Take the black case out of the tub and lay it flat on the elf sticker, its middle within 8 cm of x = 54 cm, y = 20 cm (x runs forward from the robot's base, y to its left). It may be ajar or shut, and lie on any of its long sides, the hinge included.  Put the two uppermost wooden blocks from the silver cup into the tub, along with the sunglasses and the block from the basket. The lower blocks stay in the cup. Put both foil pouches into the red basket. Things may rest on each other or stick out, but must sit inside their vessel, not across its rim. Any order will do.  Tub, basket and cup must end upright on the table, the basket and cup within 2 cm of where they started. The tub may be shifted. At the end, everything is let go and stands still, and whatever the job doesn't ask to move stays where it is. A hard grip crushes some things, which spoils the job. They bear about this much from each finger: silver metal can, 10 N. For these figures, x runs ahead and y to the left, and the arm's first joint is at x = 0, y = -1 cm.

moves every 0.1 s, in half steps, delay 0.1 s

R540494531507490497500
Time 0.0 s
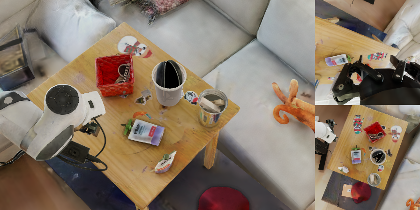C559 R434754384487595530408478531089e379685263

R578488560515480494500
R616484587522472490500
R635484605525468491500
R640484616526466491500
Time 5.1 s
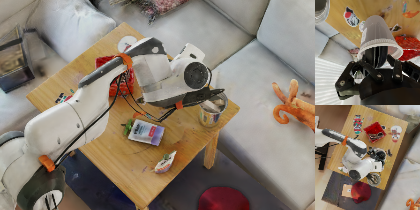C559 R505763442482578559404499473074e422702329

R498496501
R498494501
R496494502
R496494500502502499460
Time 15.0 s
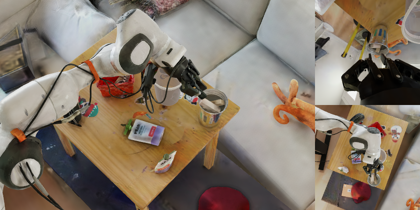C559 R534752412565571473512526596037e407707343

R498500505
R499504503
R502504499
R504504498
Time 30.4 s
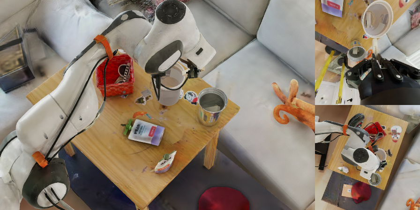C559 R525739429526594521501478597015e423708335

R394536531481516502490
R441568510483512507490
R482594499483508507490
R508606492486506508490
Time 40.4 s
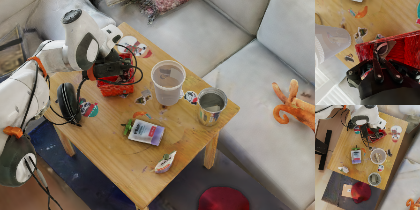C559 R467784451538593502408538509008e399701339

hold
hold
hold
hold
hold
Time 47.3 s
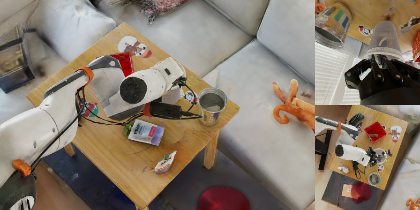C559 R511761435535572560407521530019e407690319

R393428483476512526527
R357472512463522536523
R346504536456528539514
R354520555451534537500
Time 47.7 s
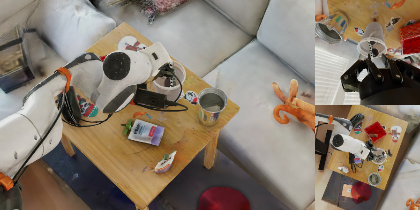C559 R497751434531581549407515534044e403687312

R367524564447536534500
R379530572447536529500
R385536581448536527500
R400564581458528518500
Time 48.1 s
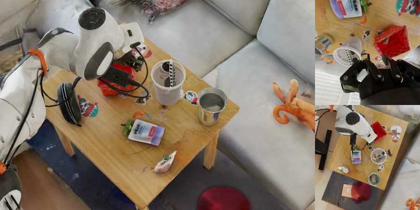C559 R473754440520595523412507546046e400690320

R412586578466522513500
R447608558478512510500
R473616538485508506500
R494582520492504506500
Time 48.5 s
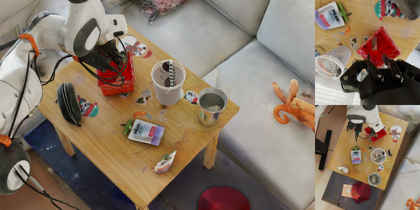C559 R460766449516598506417511554046e399698335

R499544513496502506500
R499514513501500506500
R499502513503500507500
R499500513503500507500
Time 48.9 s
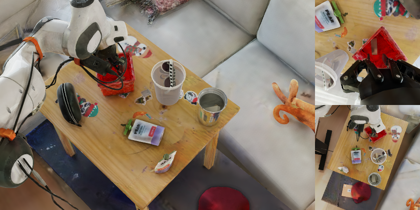C559 R460773449517599502418513555046e399701339

R497504512503500507500
R494506511501498508500
R493508509501498506500
R494508507
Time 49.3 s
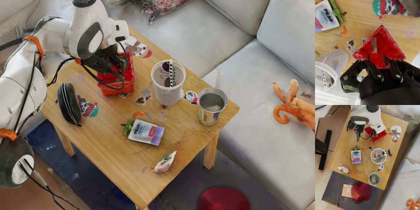C559 R460773450515599503418510556046e399701339

R497506503
hold
R498498496
R498496494
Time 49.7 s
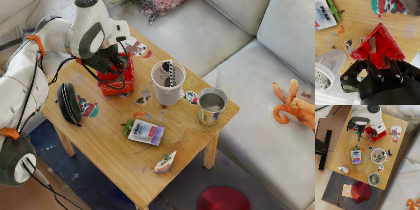C559 R460774452513599503417509556046e400702340

R498496494
R498498496
hold
hold
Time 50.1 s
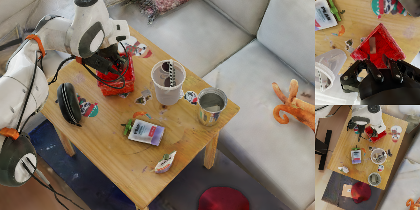C559 R459774451513599503417509555046e400703340

hold
R501520497
R506542498
R508562499
R512576502
R512578508
R510572509
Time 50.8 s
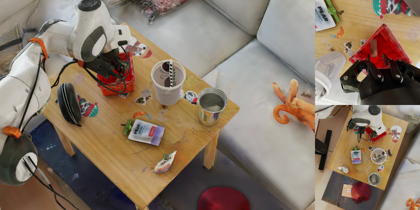C559 R460780450512599501417510555046e400704341

R508560509
R508550509506498498500
R506534508506498498500
R505520507506500498500
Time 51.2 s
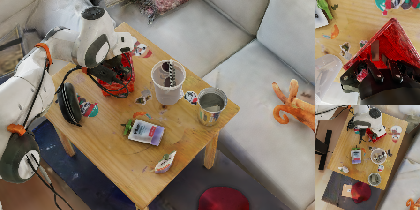C559 R461789451513599500417510555046e401705343

R503512507506500498500
R503506507506500498500
R503506507506500498500
R503506507506500498500
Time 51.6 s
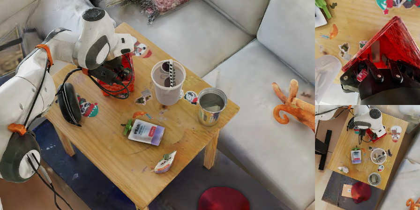C559 R461790451513599500417511555046e401706343

R502506504506500499460
R500506500504500500460
R497502497503500501460
R496498495500500500469
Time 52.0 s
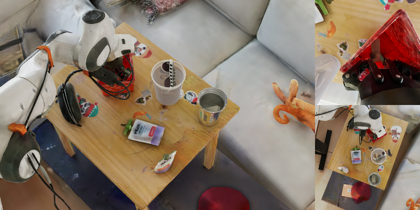C559 R462791452514599503417510555029e401706343

R496494495500500500475
R496494495500500500475
R498494496500500500475
R498496496
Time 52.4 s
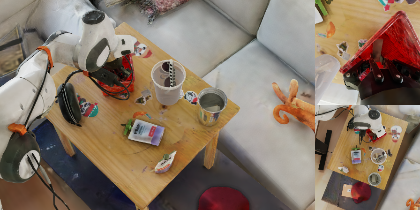C559 R462791452513599503417510555026e401705343

hold
hold
hold
hold
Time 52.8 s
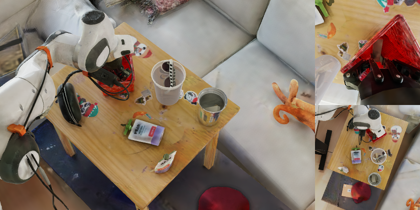C559 R461791451513599503417509555026e401705342

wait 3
R496458502
R491418500
R487370501
R484338498
R515334489508494499490
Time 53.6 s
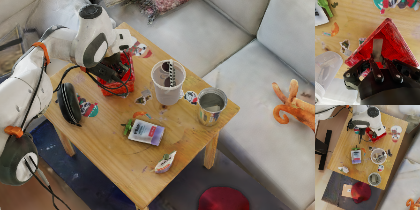C559 R460781452513599505417508555026e400703340

R548346481521486498490
R593378464535476496490
R627404451548470495490
R639424444559466494490
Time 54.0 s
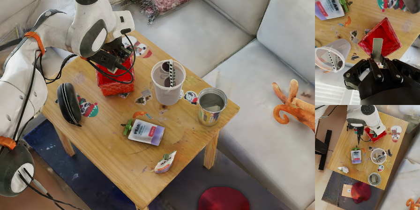C559 R468757452515597519413504549026e402697332

R636434437562464493490
R628436438560466492490
R621432441556466489490
R610452452547472488490
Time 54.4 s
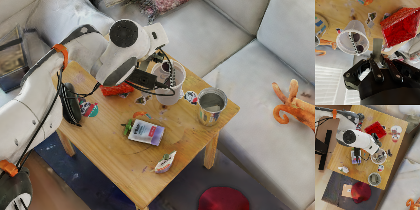C559 R491745443513585550406494534026e406690319

R605474461541478489490
R570526480526486491490
R536568497515490494490
R512596512507494495490
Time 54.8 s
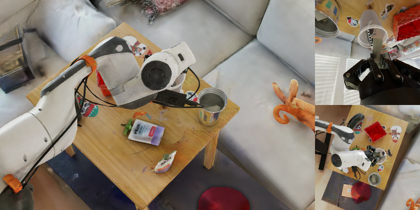C559 R506742435511573567403493524026e409689314

R502608519
R505590517
R509566511
R514534507
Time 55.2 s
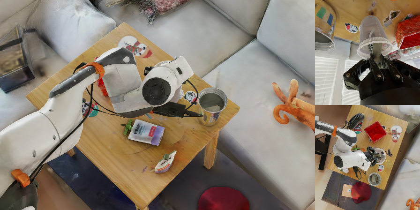C559 R505757436511573568403494522026e410690316

R514512507
R514500507
R513498510
R513498510
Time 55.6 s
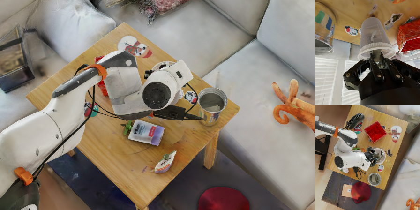C559 R505760436511572568403494522026e411691317

R510500509
R508500509500500500514
R507500510500500500507
R506500508500500500507
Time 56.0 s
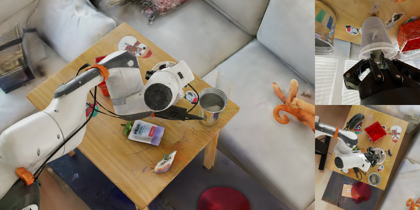C559 R506760436511572569402494521030e411691317

R502500506
hold
hold
hold
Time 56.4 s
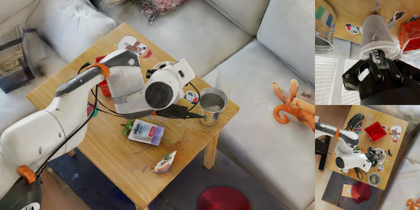C559 R507760438511572569402495521033e412692318

hold
hold
hold
hold
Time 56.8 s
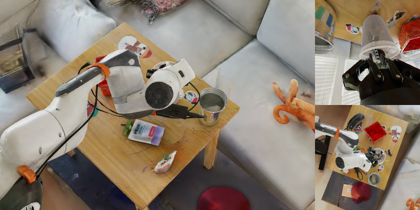C559 R507760438511572569402495521033e412692318

hold
hold
R497498497
hold
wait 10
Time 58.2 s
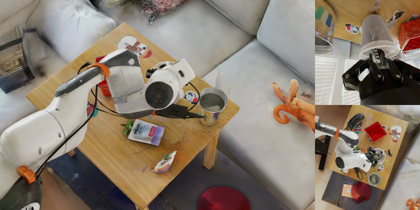C559 R507760438511572569403494522033e412692318

hold
R501504497
R501504497
R501504497
R501504497
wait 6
R497452477500502500500
R493402455499504503500
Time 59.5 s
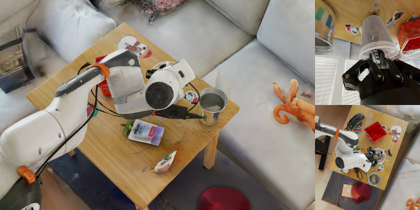C559 R507760437511572569403494522033e411691317

R490392422492528523540
R486400397487550545540
R483440392482572558540
R481476395480582565540
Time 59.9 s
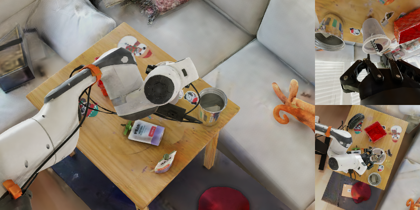C559 R507746426511576564408483537050e408687310

R482502403479592562533
R482510409478596560524
R486510412477600552515
R487504414479604546505
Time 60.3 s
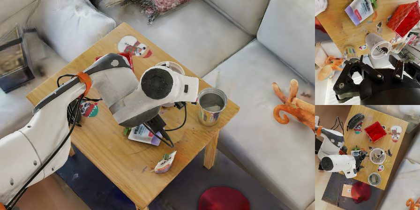C559 R506745410511587549443465575086e405685303

R489500413479606542500
R486498412478606540500
R488498412478606540500
R490496413477606538500
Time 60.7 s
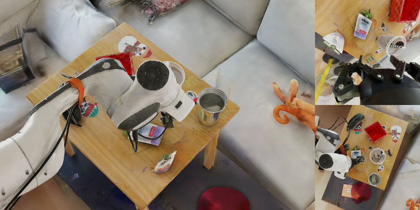C559 R505746395511595531498469595089e404684299

R496492410476606535500
R501490406475608533500
R503494392472610525500
R506500378470610517500
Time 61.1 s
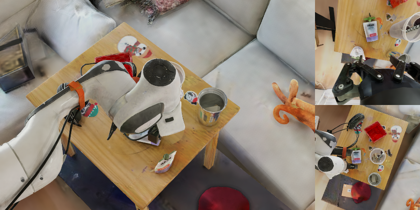C559 R502747379503599513553487584089e403683297

R506534408476582510500
R503566442485556505500
R501562478492530501500
R499544498497516497500
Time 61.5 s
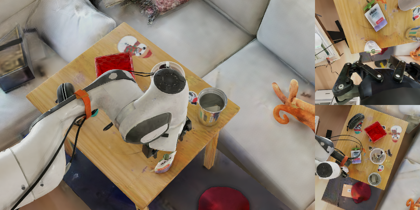C559 R502752363498600500583501556089e404683296

R507518512502506495500
R512502517503504492500
R512496519503502492500
R512496519503502492500
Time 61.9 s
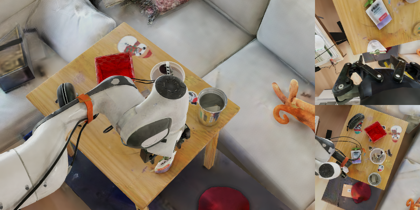C559 R501756361497600498585504553089e404683296

R509498516504500494500
R504498514
R500500509
R498500505
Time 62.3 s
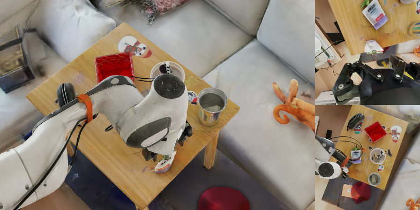C559 R503756363500600500585500552089e404683296

hold
hold
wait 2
R501524497500494500500
R501548497500488500500
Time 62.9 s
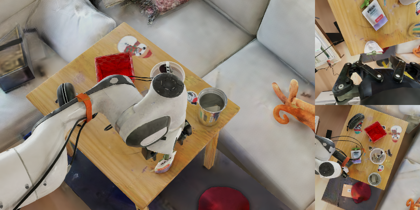C559 R503756364500600500585500552089e404683296

R501562497500488500500
R500564496498488501500
R501544497498490501500
R504524498500492500500
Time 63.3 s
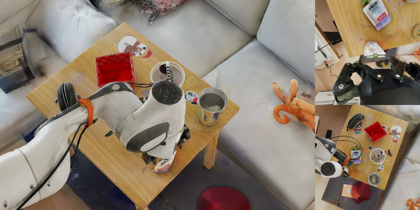C559 R502764364500600500584500555089e404683296

R506508499500494500500
R507502501
R506500499
R506500499
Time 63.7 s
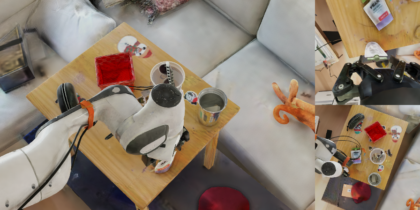C559 R502766363500600500583500556089e404683296

R506500499500496500460
R506500499500496500460
R506500499500498500460
R506500499500500500460
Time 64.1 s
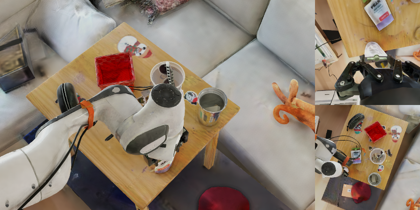C559 R502766364500600500582500558070e404683296

R506500499500500500460
R504502500500502500460
R504502500500502500460
R504502500500502500460
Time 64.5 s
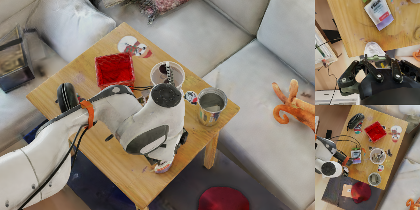C559 R502766364500600500582500558060e404683296

R504500500
hold
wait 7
R498450501
R497398499
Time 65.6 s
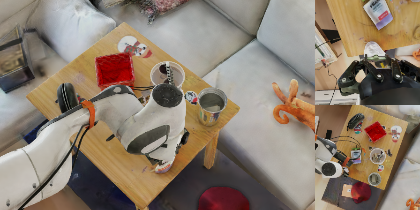C559 R503766364501600500582499558060e404683296

R482366523501498502490
R465354544501496502490
R437390586503492501490
R414430623503488503490
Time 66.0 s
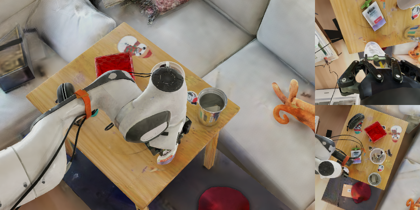C559 R504750367502600501581498558060e404683297

R401464643503488503490
R400482650503488503490
R403486649503488501490
R407484647503488501490
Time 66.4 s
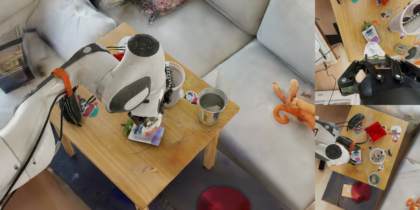C559 R491743388503600504577495564060e403684301

R409480646504488500490
R411478648504488500490
R412478649504488500490
R412478649504488498490
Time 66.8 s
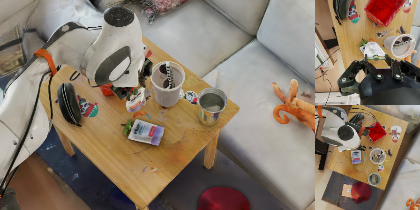C559 R478742410504600507572492569060e403686310

R410478650504490498490
R410478650502490499490
R410478648501492502490
R410478650501492502490
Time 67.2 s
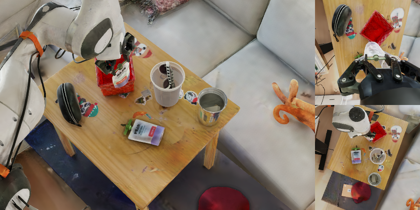C559 R465740432506599510567489574060e404691322

R432510624495496504490
R452542600491498504490
R476574565485500506490
R492592541484500509490
